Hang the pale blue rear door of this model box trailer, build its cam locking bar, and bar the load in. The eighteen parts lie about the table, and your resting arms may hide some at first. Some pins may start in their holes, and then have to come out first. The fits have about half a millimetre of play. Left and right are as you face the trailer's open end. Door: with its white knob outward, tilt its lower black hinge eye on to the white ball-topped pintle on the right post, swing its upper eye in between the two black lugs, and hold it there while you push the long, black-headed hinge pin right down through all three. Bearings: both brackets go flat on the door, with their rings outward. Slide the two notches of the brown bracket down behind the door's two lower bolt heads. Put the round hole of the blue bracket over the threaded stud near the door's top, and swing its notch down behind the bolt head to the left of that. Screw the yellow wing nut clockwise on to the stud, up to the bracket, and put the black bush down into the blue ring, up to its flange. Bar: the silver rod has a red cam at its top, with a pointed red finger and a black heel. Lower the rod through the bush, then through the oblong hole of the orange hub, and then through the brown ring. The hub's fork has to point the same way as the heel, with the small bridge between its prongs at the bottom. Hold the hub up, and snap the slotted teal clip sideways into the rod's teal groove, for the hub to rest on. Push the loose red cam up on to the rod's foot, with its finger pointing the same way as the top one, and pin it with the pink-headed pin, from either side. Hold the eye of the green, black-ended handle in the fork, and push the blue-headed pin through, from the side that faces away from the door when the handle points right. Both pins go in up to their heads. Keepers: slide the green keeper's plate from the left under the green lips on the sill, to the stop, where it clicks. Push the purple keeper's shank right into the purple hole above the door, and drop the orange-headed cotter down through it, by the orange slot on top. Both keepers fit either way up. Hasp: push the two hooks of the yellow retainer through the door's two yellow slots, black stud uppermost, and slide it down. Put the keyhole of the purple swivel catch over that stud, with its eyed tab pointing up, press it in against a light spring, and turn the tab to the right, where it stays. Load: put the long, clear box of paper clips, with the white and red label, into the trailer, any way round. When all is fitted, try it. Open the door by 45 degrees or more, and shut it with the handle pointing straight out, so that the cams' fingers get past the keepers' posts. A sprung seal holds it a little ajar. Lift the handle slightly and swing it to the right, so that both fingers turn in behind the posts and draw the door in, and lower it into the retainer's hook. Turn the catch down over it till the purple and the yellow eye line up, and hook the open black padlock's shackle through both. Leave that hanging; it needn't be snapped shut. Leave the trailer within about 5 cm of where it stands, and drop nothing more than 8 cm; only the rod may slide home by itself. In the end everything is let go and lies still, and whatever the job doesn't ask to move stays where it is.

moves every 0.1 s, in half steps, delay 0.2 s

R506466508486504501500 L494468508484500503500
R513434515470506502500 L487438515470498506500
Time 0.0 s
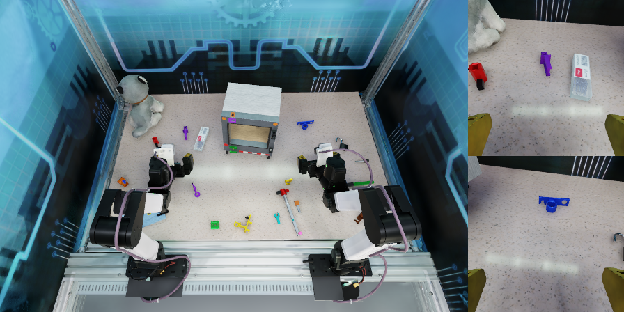C559 R574726387493541591599491511093 L439725385508539592599489496093

R516394527462508502500 L485400525460498506500
R518380527456510505500 L481384523456498509500
R522416507442512506500 L478416505440500510500
R523448487428512504500 L477448485429500512500
R523456481426512505500 L479458479425502513500
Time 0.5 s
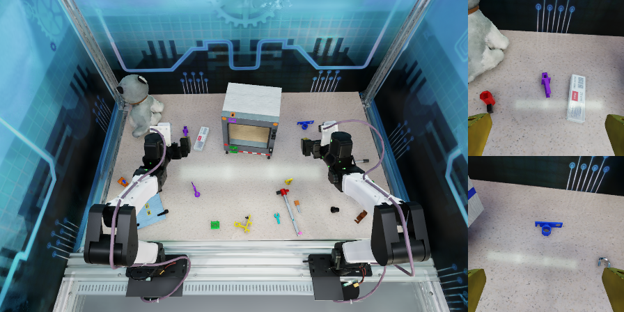C559 R576703396496552586599493509093 L438703394506551586600491499093

R521456481424512505500 L479464479423502513500
R523454479424514507500 L476462475423500511500
R520448475426514507500 L474454472425500511500
R516478463442510506500 L479480459440500510500
R511512451456506505500 L485508449456502507500
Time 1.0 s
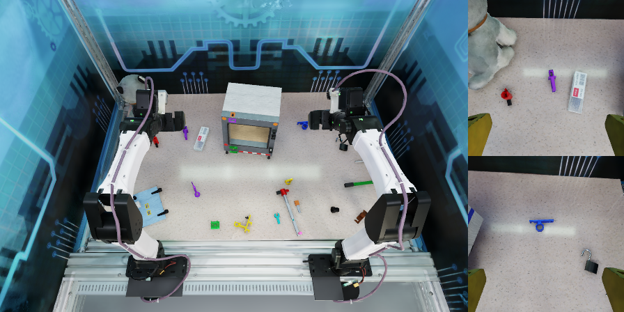C559 R579686402500574567600496504093 L436686399503575566600495501093

R507538443464504504500 L488536441466502506500
R504528464476504503500 L487528459476502505500
R503514482486504505500 L489514477486500505500
R501508490492504504500 L489510485490500505500
R502502496494502504500 L491506491494500502500
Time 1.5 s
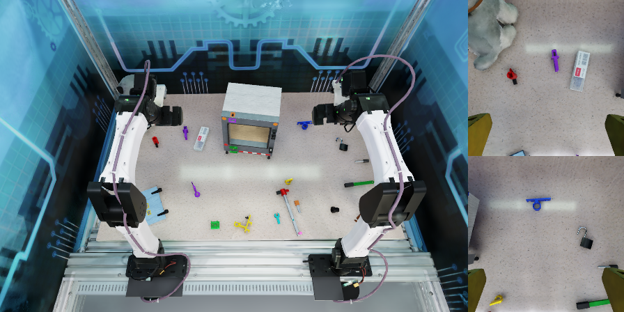C559 R580684397501586551600497503093 L435684395502586551600497501093

L492502498
R500494502 L494498502
L498496504
L500494504
L500492504
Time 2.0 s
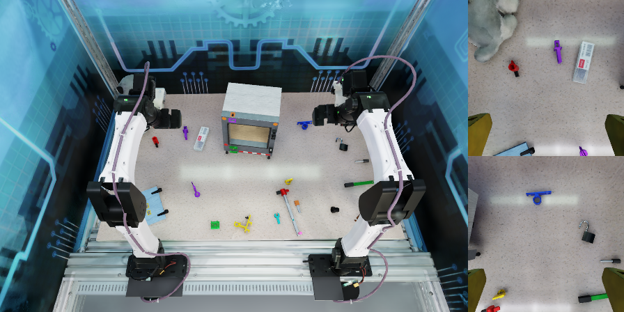C559 R580685396500588548600499501093 L434686393501588547600498501093

L500494504
L500496502
L500496502
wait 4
R496502472498500498500 L504500472498500500500
R494504442496500498500 L506502441496500500500
R493506412492500498500 L511506413492502500500
R494498394494500498500 L512498395492502500500
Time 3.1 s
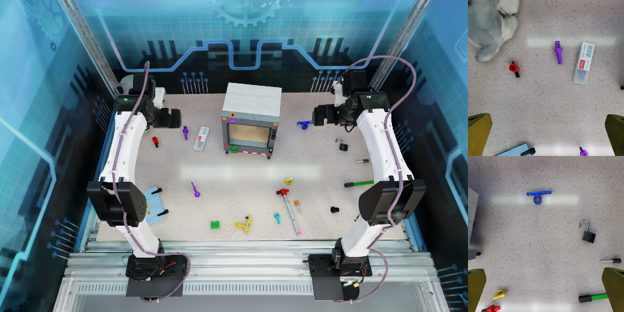C559 R580685395500588548600500501093 L434686393501588547600499501093

R493490390494500498500 L511490391494500500500
R491496388492500498500 L511496389492500498500
R491508388488500499500 L513508385488500499500
R493516386486500499500 L513514385486500499500
R495516386486500497500 L515514385484500499500
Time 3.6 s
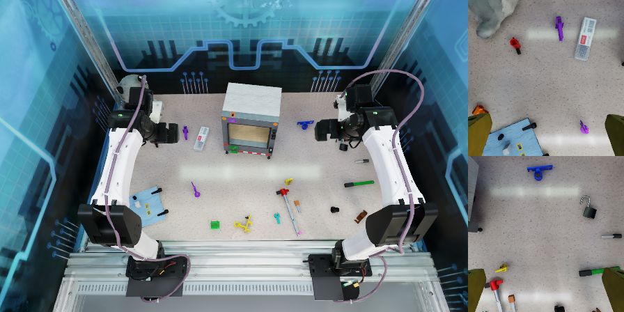C559 R580685379499590544600500501093 L433685377500590544600500501093

R495514386486500497500 L513514383484498499500
R495514384486500497500 L511514383484498497500
R499516390486500497500 L509518387484496497500
R501516412488502497500 L509516411486496499500
R503516424488502497500 L509518421486496499500
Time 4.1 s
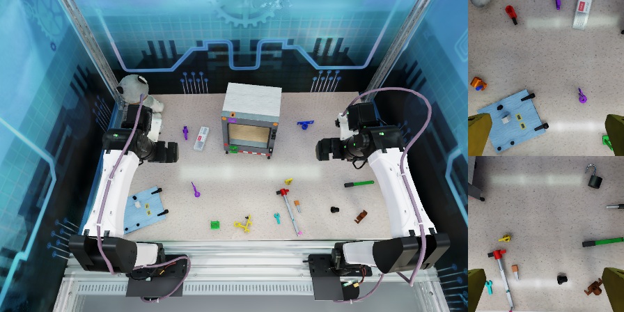C559 R578685361498592539600501502093 L435685359500592539600500499093

R502518432488502495500 L508520429486496499500
R502520434488500495500 L506520430486496499500
R504518438490500495500 L504516434488496499500
R507516443492502494500 L504514440490496499500
R507516449492502494500 L503516446490496499500
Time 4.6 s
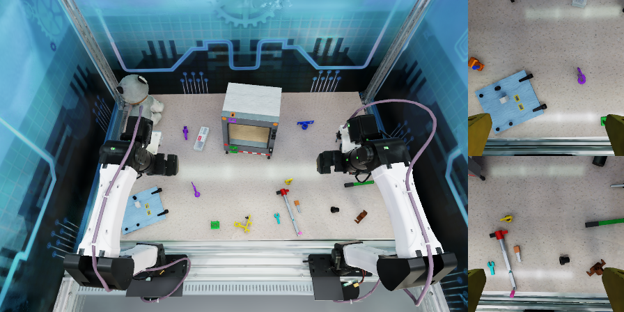C559 R577686350498593536600502502093 L436686348500594535600500499093

R505516454492502494500 L503518450490496499500
R507518455492502493500 L503518454490496499500
R507518457492500493500 L503516454490498499500
R509516457494500492500 L503516456492498498500
R510514463494502492500 L504516460492498498500
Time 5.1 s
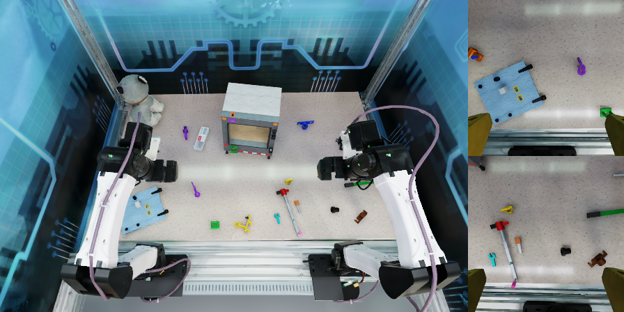C559 R577686345497594534600502502093 L436686343500594534600500500093

R510514469494502492500 L504516466492498498500
R511516475494502492500 L504514470492498498500
R511514477496500492500 L504514474492496498500
R511514477496500492500 L504514474492498498500
R511514477496500492500 L504514474494498498500
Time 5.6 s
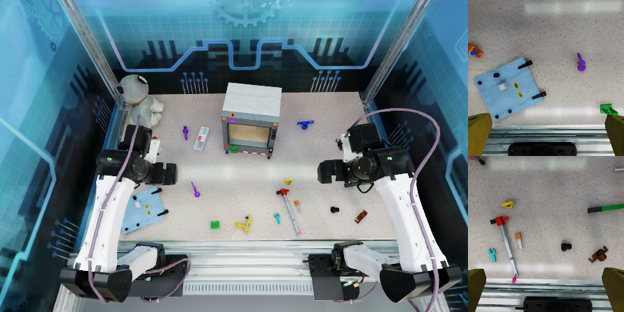C559 R577686343497594533600502502093 L436686341500594533600500500093

R509512481496500494500 L501512478494498500500
R507506490 L501506484
R504504496 L500502494
hold
hold
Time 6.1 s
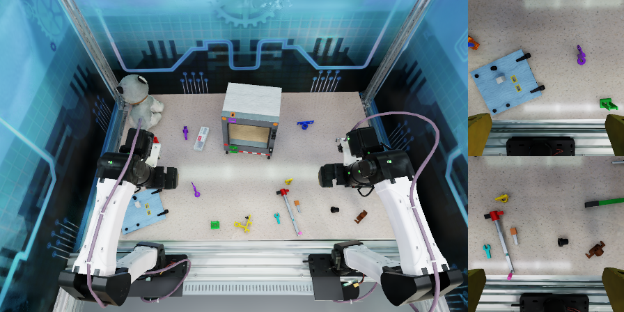C559 R578688341500595531600500501093 L437688338500595530600499501093

hold
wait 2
R494500506512492505500 L506502506512508495500
R489502511525484509500 L511504511523516491500
R481500519535474514500 L519500521535526486500
R472492534543468517500 L526490534545534483500
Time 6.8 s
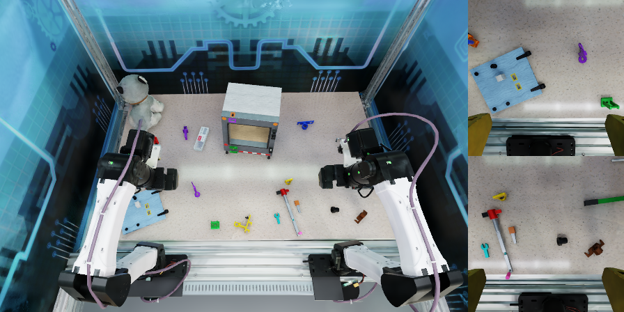C559 R578690339500595532600499503093 L436690336500595531600500500093

R467488544545464521500 L531484546549538481500
R461486550547462521500 L535484552551540481500
R459482551549460521500 L537480552553542481500
R457478551551458523500 L539476552555542481500
R457474549553458523500 L539470552557544482500
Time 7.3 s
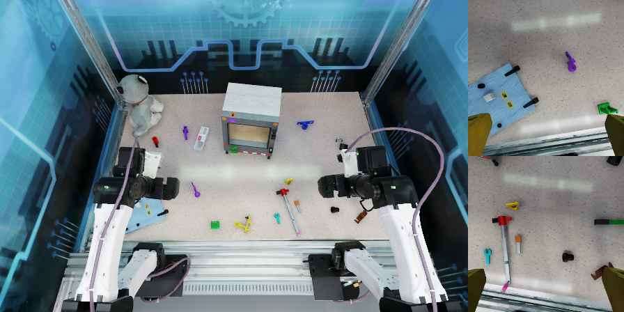C559 R576693340486586549598505519093 L439693338515587547598492484093

R455470549553456521500 L541466552557544482500
R453466547555454521500 L541464550559546482500
R455464547557454521500 L541462548561546484500
R457462543559456520500 L539460544561546484500
R456460541559454520500 L541456542563546484500
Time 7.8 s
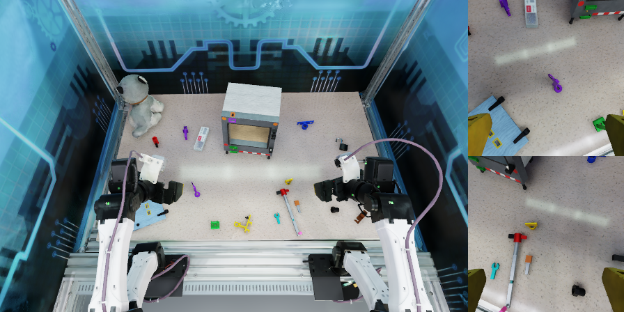C559 R572695344467571562592510538093 L443696342534572561593486465093

R462454534549462515500 L532454536553538489500
R466452532549464513500 L530452530552536491500
R468454528549464513500 L528452528552536491500
R471464524545468513500 L526458524550532493500
R471462522545468513500 L525460522550534491500
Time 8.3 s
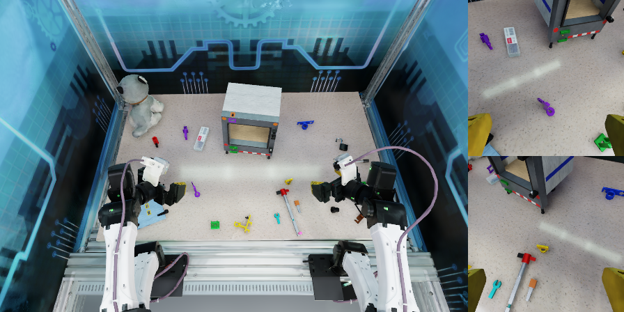C559 R568695348452556567585510553093 L447696346549557567585486449093

R469456522549466513500 L527456522552534491500
R473456520547468511500 L523456523550532493500
R479458515539474508500 L519458517542526495500
R485456511532480504500 L513456513534520500500
R489460509526484502500 L509460509528514500500
